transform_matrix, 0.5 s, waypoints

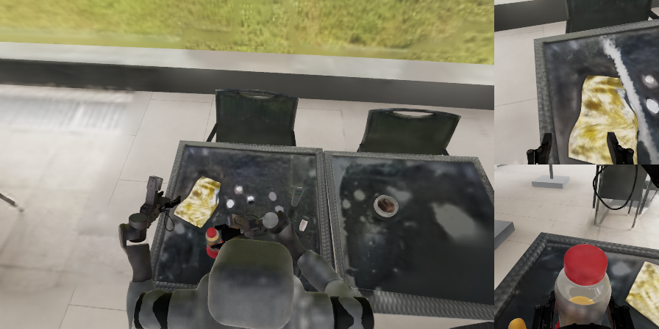R 318 156 123, -16 93 -34, 99 17 0, 58. L 472 347 198, 78 -19 -60, -25 -97 -2, 70. Camera -95 2 1292, 56 2 -83, 2 -100 -1
right matrix: -0.060 0.985 -0.160 0.318 0.337 0.171 0.926 0.156 0.939 0.001 -0.343 0.123; gripper: 0.058
left matrix: 0.575 -0.253 0.778 0.472 -0.164 -0.967 -0.193 0.347 0.802 -0.017 -0.598 0.198; gripper: 0.070

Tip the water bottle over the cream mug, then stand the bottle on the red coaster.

right matrix: -0.060 0.984 -0.166 0.317 0.339 0.176 0.924 0.157 0.939 -0.001 -0.344 0.107; gripper: 0.018
